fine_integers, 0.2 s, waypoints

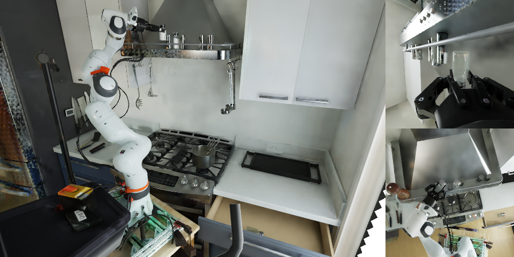R 474 299 909, 90 -39 -21, 40 92 0, 40. Camera -502 -835 857, 69 62 -38, 67 -74 0
47352,29917,90871,3643,17589,-2958,3999

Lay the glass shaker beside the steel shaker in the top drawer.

42565,27807,91173,3675,17569,-2981,0
